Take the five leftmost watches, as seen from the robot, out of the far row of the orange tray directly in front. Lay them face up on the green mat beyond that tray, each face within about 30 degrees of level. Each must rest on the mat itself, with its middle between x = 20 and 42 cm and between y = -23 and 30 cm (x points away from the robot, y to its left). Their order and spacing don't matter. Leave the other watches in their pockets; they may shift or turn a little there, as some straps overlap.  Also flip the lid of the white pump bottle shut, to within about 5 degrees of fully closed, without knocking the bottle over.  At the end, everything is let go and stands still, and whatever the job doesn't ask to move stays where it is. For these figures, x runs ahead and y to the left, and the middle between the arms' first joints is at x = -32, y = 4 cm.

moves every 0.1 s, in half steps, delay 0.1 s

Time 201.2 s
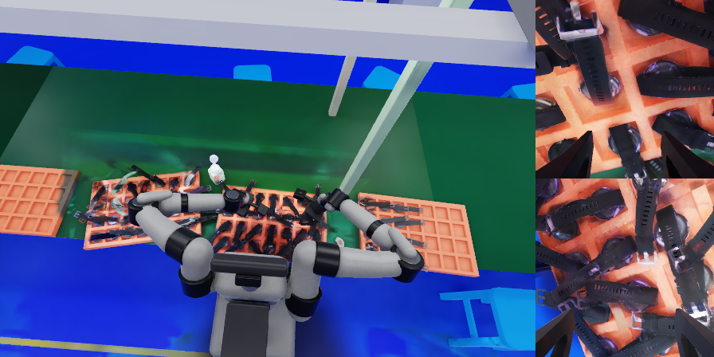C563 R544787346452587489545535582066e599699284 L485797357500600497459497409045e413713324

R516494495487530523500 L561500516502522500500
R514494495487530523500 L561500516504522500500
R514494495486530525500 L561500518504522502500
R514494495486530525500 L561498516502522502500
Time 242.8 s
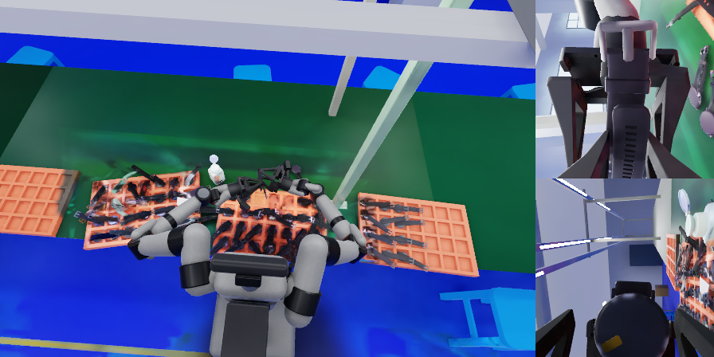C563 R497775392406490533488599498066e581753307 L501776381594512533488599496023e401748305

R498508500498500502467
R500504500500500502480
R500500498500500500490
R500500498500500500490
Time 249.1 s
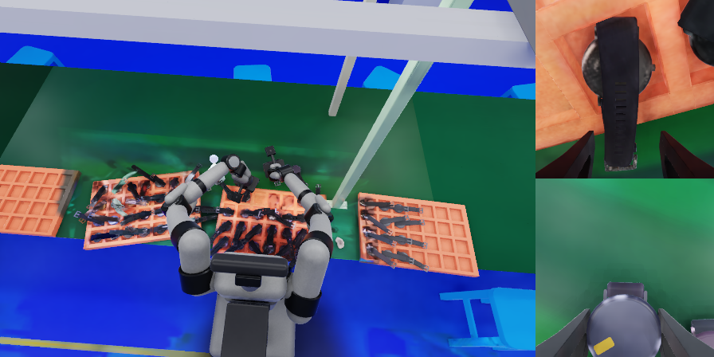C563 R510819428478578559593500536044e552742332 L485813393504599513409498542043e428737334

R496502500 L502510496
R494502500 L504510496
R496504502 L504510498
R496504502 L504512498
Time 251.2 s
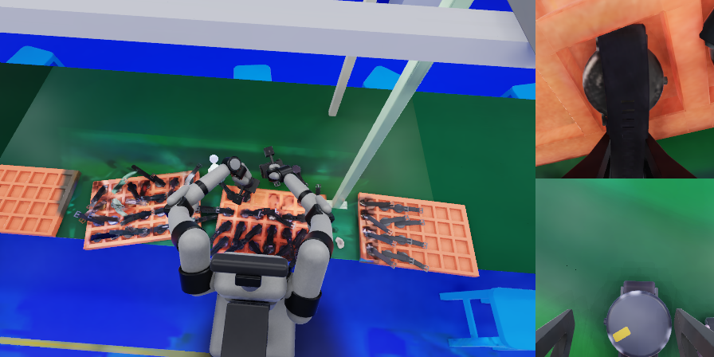C563 R508816426473577557593506537066e554742331 L486816392507599511409501542019e428738334

R518476493488502531500 L498446504502498492490
R511482491486502537500 L504438506499494480490
R511482489486502537500 L502436506496490472490
R505484488486502539500 L503434510496486466490
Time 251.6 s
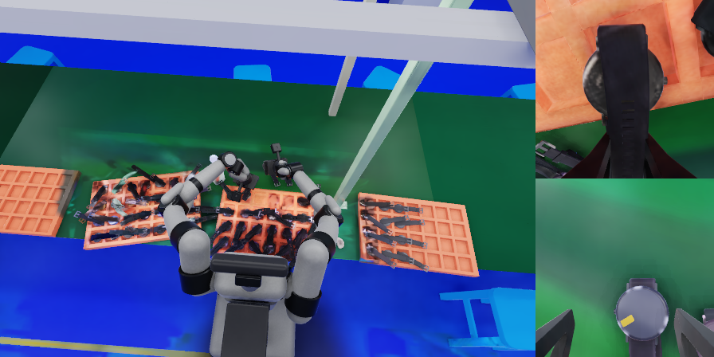C563 R509811425455574551589530535066e561740329 L486805392518598510409513538019e424734333

R505484488484502539500 L506436508496486464490
R509486489484502539500 L508448505496488464490
R507482492486502539500 L510460503496488464490
R509486489484502537500 L512474501494488464490
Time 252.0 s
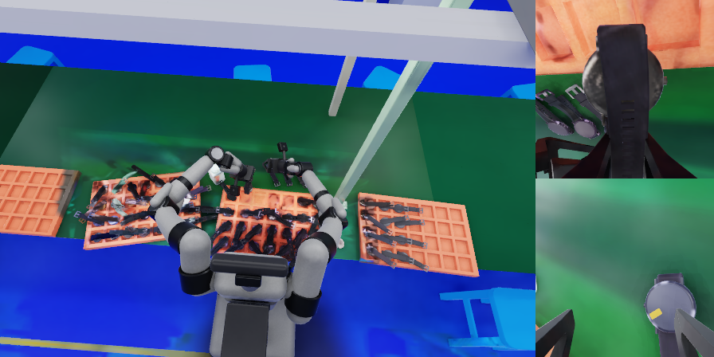C563 R508806423436563544577556531066e564741327 L488794395540591510411536530019e418733330

R509488487484502537500 L514476501492488464490e481506485
R507478480484502539500 L516472503494488464490e483506485
R504470468484502539500 L514470505494488464490
R509466453484504539500 L512472505494486464490
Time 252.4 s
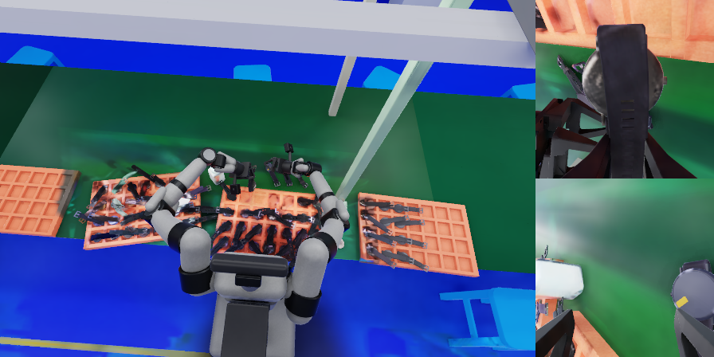C563 R509802418421548538559578522066e568742325 L491788396560579511421557521019e414735327

R507458445486502539500 L514474503494486462490
R508458441486502537500 L514472503494488462490
R511458443486502537500 L512472505494488464490
R510458441484502537500 L514470505494488464490
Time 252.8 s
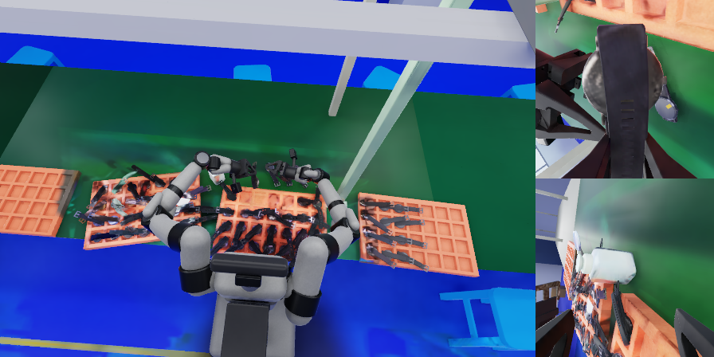C563 R508794409412531536538591515066e575745318 L493784397575565514434574512019e412739324

R508458441484502539500 L516468505496488462490
R508458441484502539500 L514470505496488462490
R508458441486502539500 L512470505494488462490
R505458444486502537500 L510476503494488464490
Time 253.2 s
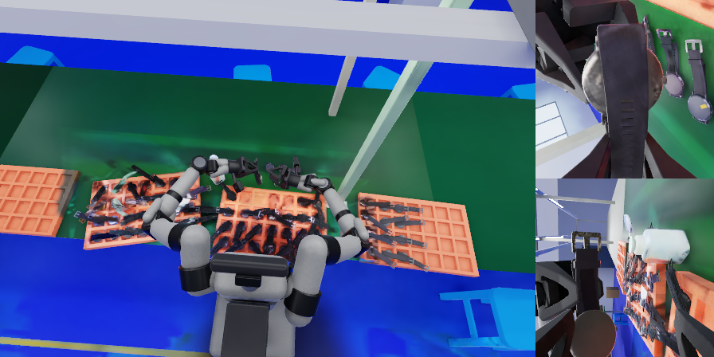C563 R508783396406506534508600504066e583746309 L496778399589542519456590503019e411744321

R501462450486502533500 L508480502496488466490
R502478468491502521500 L506490498497492476490
R487490489495502510500e501514488 L502498496497494480490
R474490502497502508500 L500494498499494480490
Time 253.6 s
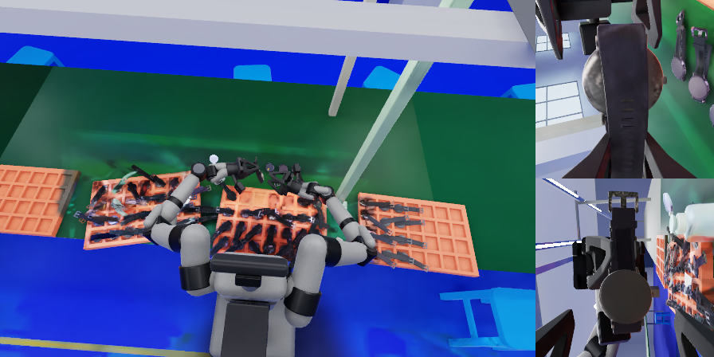C563 R507778389406494535492600497066e587747304 L496777399593528524472596498019e411749318

R468488504498500508500 L502494500499494480490
R470486504498500506500 L504496498497496482490
R482490503 L502496500499496488490
R486494503 L500494502500496492490
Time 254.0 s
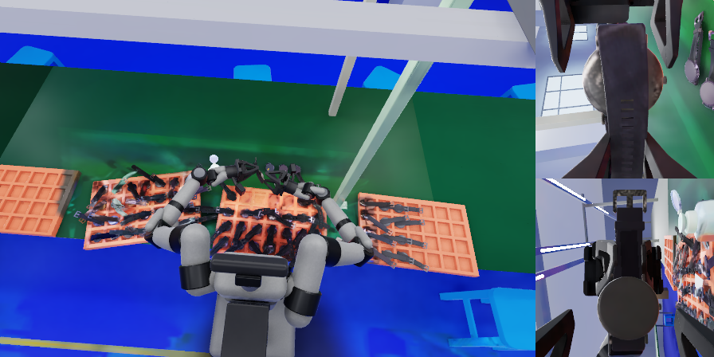C563 R503776390407491535489599496066e585750304 L497777399595518527482598496019e412752316

R486498505 L498494502500498494490
R484498505 L500492500500498492490
R484496505 L500492500500498492490
R488496505e490516501 L500496500500498494490
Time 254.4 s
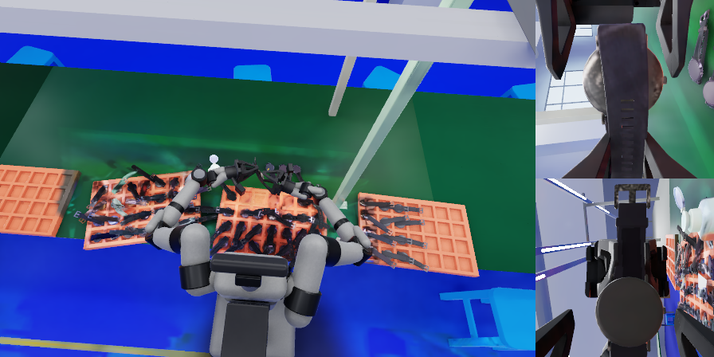C563 R500776390407490535488599496066e584751305 L496777399595516528484599495019e412754316

R488496507e490518499 L500494502500498494490e507520492
R490496507 L500492502502498494490e509522491
R488498501 L506500494
R496500500 L505502492
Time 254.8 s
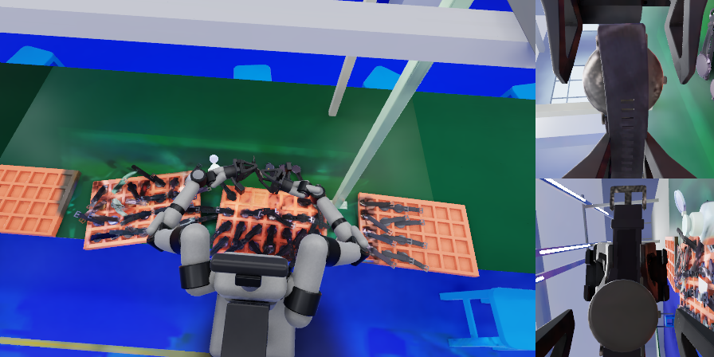C563 R498776391407491535488599496066e583752305 L496776400595513530488599495019e413756315

hold
hold
hold
hold
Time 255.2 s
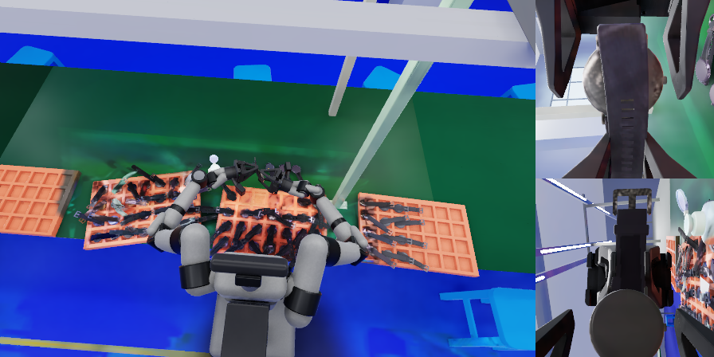C563 R498775391407490535488599496066e582753305 L496776399595512529489599495019e413756314

hold
hold
R500500498500500500466
R500502498500500500466
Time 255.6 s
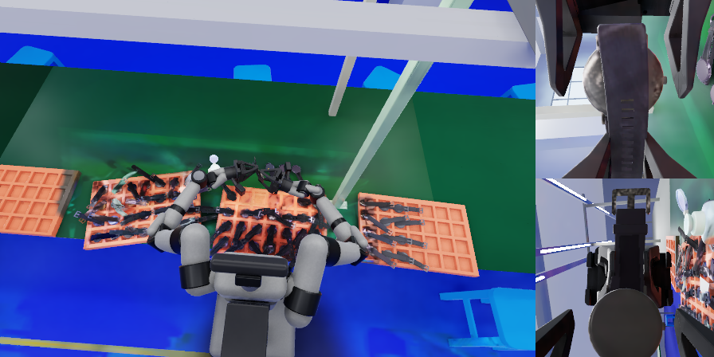C563 R498775391407490535488599496060e582753305 L496776399595512529489599495019e413756314

R500502500500500500479
R500500502500500500490
R500498500500500502490
R498498500502500502490
L498502500500500500520
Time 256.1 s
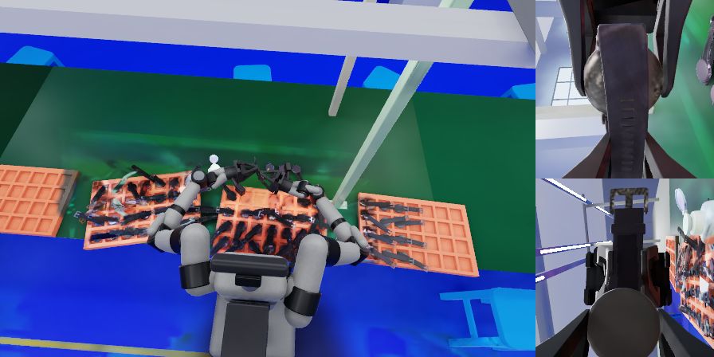C563 R498776391407490535488599496043e582753305 L496776399595512529489599495019e413756314

L494500498500500500520
R500502504502500496490 L478500493498500500516
R500504508503500492490 L461500488498498502500
R499516518511500479490 L453510491493494514500
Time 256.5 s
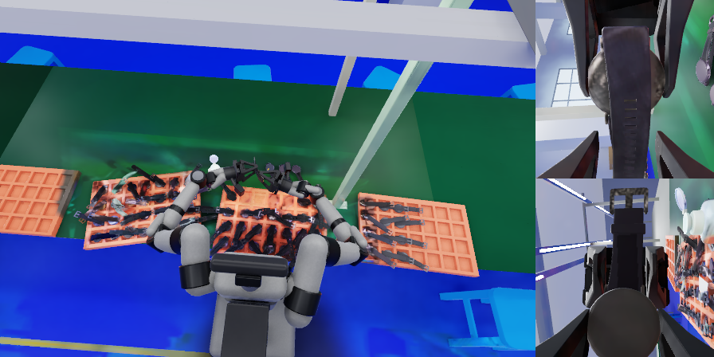C563 R497776391407491535489599497043e582753306 L493775398595513529488599495037e410755313

R498524528516500469490 L457520493487492523500
R498526536518502465490e485498521 L464526494486490531500
R496524538518502465490e485496521 L468528494486490533500
R496526538520502465490 L470524496486490533500
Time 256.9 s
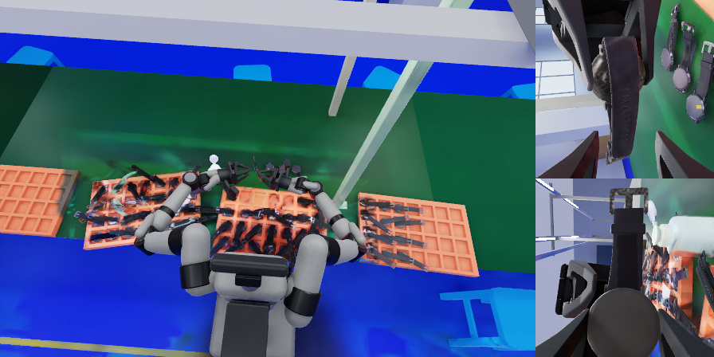C563 R497782396406509534513599508043e580752309 L486780396589533532470594485037e404748310

R498526538520500463490 L468524498486490533500
R496526536518500463490 L468526496486490535500
R496526536518502463490 L468524498486490535500
R496526536520500463490 L470522498486490533500
